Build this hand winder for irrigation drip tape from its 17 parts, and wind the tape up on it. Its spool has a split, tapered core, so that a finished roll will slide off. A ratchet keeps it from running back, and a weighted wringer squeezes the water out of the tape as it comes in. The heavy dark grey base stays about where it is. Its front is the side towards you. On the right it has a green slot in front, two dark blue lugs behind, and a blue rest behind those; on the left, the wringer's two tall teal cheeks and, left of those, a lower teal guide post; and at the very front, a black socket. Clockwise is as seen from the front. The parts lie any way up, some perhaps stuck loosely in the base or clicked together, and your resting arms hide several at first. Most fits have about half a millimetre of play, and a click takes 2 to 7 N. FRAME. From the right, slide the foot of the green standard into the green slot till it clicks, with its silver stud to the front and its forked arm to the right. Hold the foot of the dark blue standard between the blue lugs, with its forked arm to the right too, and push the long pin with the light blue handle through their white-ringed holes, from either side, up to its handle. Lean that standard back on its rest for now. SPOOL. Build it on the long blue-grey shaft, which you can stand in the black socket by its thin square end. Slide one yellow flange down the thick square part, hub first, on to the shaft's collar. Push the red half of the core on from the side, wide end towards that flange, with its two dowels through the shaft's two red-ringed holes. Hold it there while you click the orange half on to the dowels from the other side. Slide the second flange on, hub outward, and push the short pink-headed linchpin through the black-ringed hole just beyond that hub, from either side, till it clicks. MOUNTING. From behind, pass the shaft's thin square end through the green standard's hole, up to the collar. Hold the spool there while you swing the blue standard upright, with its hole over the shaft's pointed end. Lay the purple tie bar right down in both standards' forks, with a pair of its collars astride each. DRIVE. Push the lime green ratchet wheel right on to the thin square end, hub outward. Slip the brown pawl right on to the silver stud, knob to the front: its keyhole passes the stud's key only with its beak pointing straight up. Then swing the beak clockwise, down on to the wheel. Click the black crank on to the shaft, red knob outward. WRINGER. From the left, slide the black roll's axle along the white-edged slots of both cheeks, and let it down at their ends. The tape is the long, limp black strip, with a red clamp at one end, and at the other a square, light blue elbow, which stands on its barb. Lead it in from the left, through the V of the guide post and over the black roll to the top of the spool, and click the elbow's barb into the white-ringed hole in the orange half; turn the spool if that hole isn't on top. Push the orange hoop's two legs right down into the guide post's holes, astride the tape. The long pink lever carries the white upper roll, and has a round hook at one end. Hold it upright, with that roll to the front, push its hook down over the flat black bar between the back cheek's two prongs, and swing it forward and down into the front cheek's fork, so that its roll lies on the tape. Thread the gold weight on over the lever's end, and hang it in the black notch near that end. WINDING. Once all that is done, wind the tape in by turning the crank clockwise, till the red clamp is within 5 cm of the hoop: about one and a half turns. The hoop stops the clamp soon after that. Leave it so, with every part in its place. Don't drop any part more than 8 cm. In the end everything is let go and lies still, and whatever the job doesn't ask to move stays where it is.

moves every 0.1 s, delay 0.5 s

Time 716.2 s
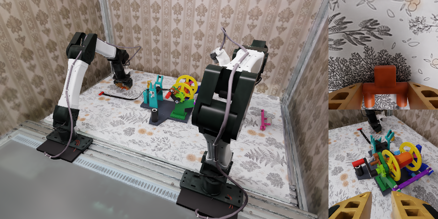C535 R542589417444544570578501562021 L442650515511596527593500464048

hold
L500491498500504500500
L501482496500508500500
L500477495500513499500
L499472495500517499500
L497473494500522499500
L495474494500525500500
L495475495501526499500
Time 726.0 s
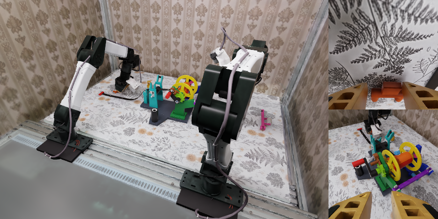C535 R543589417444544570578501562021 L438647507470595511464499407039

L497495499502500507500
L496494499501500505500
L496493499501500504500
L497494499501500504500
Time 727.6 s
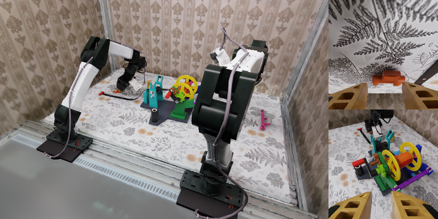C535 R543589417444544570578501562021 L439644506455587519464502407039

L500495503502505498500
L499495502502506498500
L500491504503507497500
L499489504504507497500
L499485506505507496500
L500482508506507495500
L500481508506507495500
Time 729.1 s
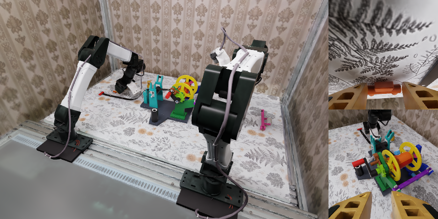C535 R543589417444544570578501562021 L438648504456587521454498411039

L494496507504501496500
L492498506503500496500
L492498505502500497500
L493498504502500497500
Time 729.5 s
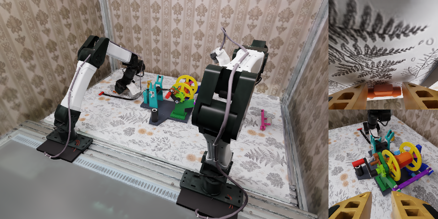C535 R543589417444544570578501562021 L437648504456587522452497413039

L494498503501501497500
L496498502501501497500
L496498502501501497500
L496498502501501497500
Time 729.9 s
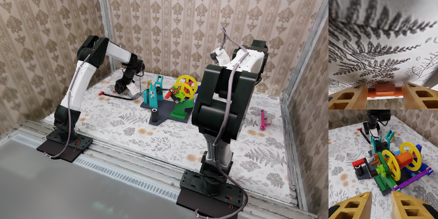C535 R543589417444544570578501562021 L437648505456587523452499413039

L496498502501501497500
L498498502
L501498501
L503498500
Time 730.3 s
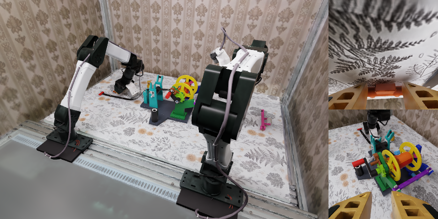C535 R543589417444544570578501562021 L436648505456587523452499412039

L504498500
L504498500
L504498500
L503498500
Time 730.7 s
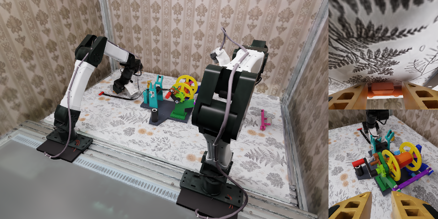C535 R543589417444544570578501562021 L434649506457587524451500413039

L502498500
L502498501
L501498501
L501498501
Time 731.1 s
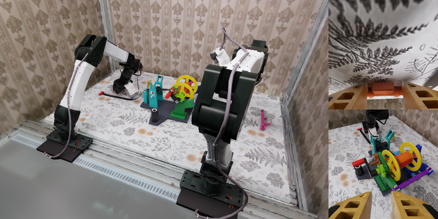C535 R543589417444544570578501562021 L434649506457587524451501413039

L501498501
L501498501
L500498501
L500498501
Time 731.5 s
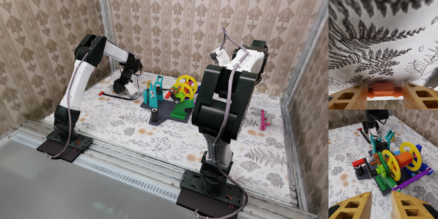C535 R543589417444544570578501562021 L435649506458588524451501413039

L500498501
L500498501
L500498501
hold
L500498501500500500462
L500498501500500500462
L500498501500500500480
L501498501500500500480
L501498501500500500480
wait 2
L499500498
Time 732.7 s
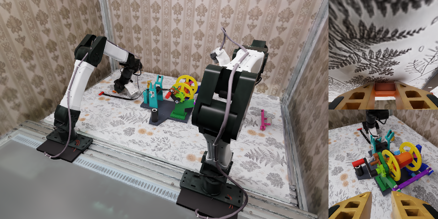C535 R543589417444544570578501562021 L435649506458588524451501413021

L499501498
L499501498
L499501498
L499501498
L499501499
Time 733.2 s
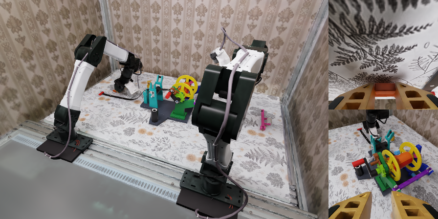C535 R543589417444544570578501562021 L435648506459588525451502413021

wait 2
L500489495498500499490
L499477491496499499490
L505461490495499494490
L511448490496499489490
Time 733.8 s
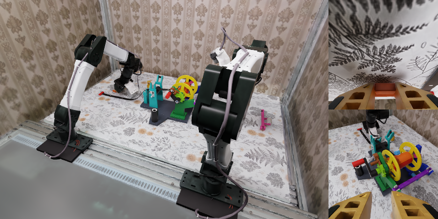C535 R543589417444544570578501562021 L435648506459588524451501413021

L517453486494498483490
L520465480491498480490
L522479476487497479490
L522487475485497478490
L523487476485496476490
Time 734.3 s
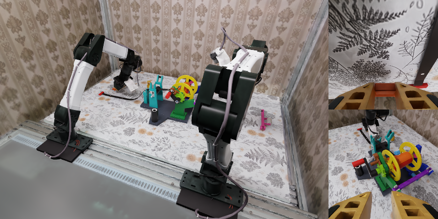C535 R543589417444544570578501562021 L436641505461590522451500413021

L524484477486496475490
L526480478487496474490
L528477479487496474490
L529477479487496473490
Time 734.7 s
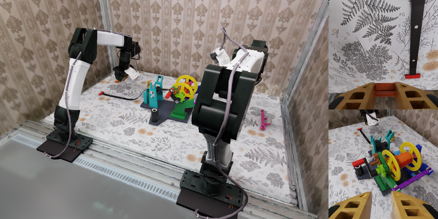C535 R543589417444544570578501562021 L442628502478596517452505413021

L528479478486496473490
L529479479486496473490
L530477480487496473490
L532475483488496472490
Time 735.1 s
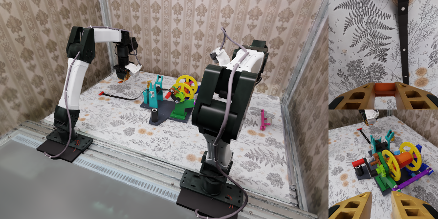C535 R543589417444544570578501562021 L448624496500600505454504411021

L532473484489496471490
L532472484488497471490
L531473483487497471490
L531475482486497471490
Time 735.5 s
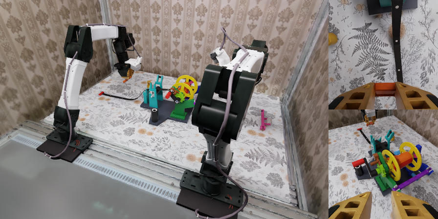C535 R543589417444544570578501562021 L455619491522597494457504410021

L530476482486497471490
L530475484487497470490
L531474487488497469490
L531477490489497470490
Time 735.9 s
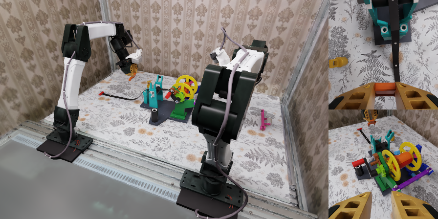C535 R543589417444544570578501562021 L463613487545588486460506408021

L530481491490498471490
L524496494492498476490
L519507496493499482490
L514512499495499486490
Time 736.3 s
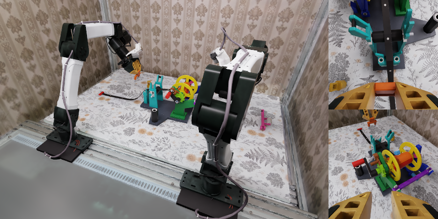C535 R543589417444544570578501562021 L469607481563574477463503407021

L512510502497500489490
L510510502498500491490
L508509501498500492490
L507512500498500493490
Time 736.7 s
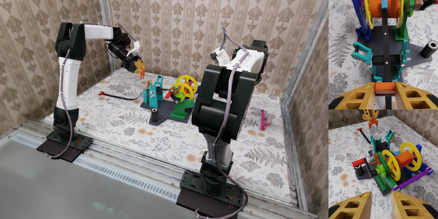C535 R543589417444544570578501562021 L475606477577558473467500406021

L506512500497500494490
L506509500498500494490
L506508499497500494490
L505510497496500495490
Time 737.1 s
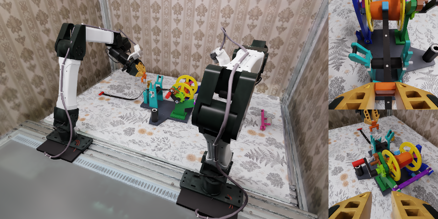C535 R543589417444544570578501562021 L476609477580553472467500405021

L505508498496500495490
L505506499497500495490
L505504499497500494490
L505504499497500495490
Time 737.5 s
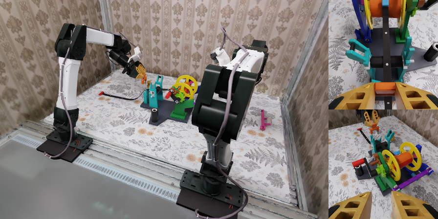C535 R543589417444544570578501562021 L476612477580553472468500405021

L505504499497500495490
L505503499497500495490
L505503499497500495490
L504502500498500497490
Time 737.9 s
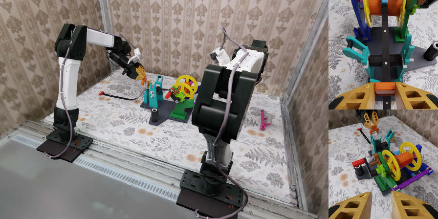C535 R543589417444544570578501562021 L476613477580553472468499405021

L502502500
L501503500
L500504500
L500504500
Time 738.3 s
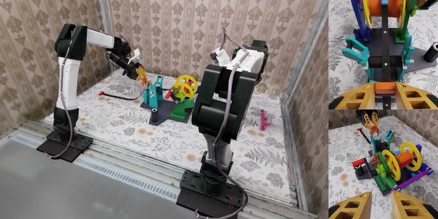C535 R543589417444544570578501562021 L477614476582550472468499405021

L500504500
L500504500
L500504500
L500504500
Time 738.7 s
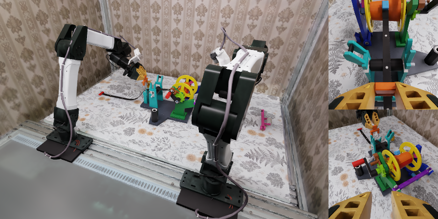C535 R543589417444544570578501562021 L478613476583548472468499405021

L500503500
hold
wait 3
L501502500
L502504500
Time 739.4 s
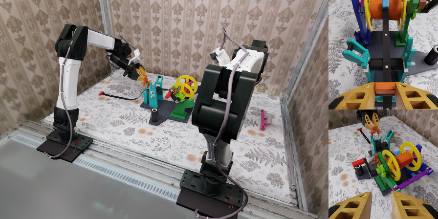C535 R543589417444544570578501562021 L478614476583548471468499405021

L503505499
L504506499
L504506498500501500490
L503506497500501501490
L502505498
L501504499
L500503499
L500503500
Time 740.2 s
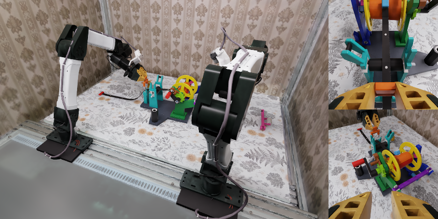C535 R543589417444544570578501562021 L478615476583548471468498405021

L500503500
L500503500
L500503500
L500503500
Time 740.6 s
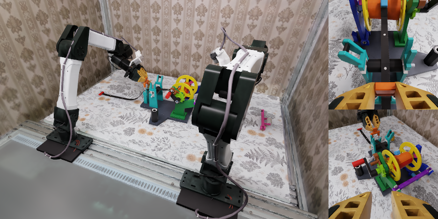C535 R543589417444544570578501562021 L479616476583548470467497406021

L500502500
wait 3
L500503502
L501506502501500500490
L501508502
L500508502
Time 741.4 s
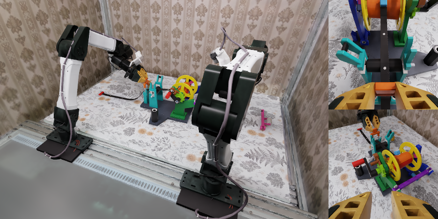C535 R543589417444544570578501562021 L479616475582548470467497406021

L500507502
L500506502
L500506502
L500507502
L500507502
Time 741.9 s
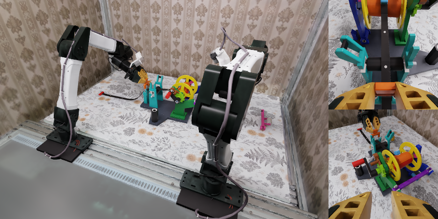C535 R543589417444544570578501562021 L479618476582548470467497406021

L500507502
L500506501
L499505500500501500490
L499503501
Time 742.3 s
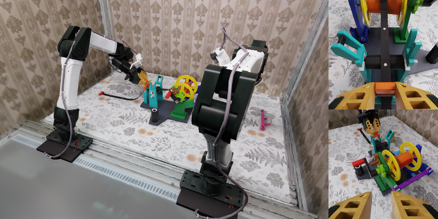C535 R543589417444544570578501562021 L479620476582548470467497406021

hold
hold
hold
hold
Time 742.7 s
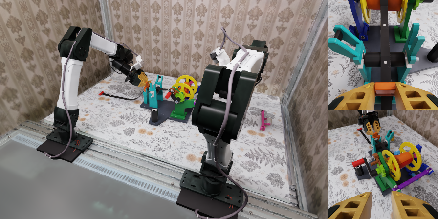C535 R543589417444544570578501562021 L479622475582548470467497406021

hold
hold
hold
hold
hold
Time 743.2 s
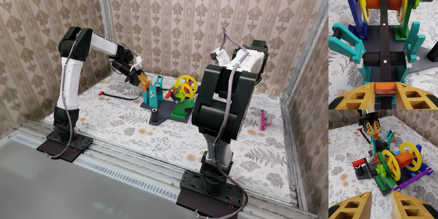C535 R543589417444544570578501562021 L479622475582548469467497406021

hold
L500501500500499500515
L500500500500499500515
L500500500500499500513
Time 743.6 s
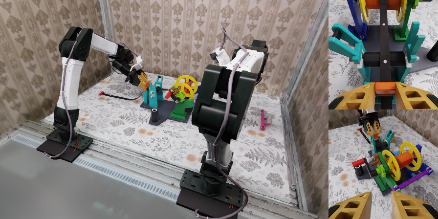C535 R543589417444544570578501562021 L479622475582548469466497406021

hold
hold
hold
L500498499
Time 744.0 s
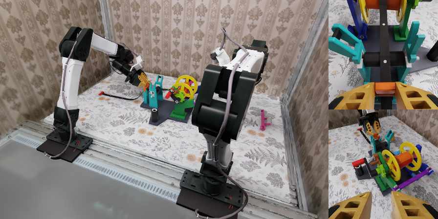C535 R543589417444544570578501562021 L479623475582548469466497406028

L499498499
L499498499
L499498499
L499498499
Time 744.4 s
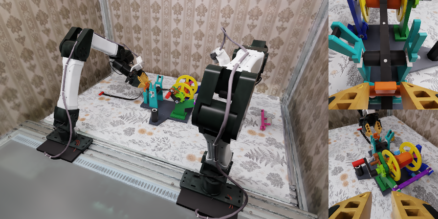C535 R543589417444544570578501562021 L479623476582548469466497406034

L499498500
L499498500
L499498499
L499498499
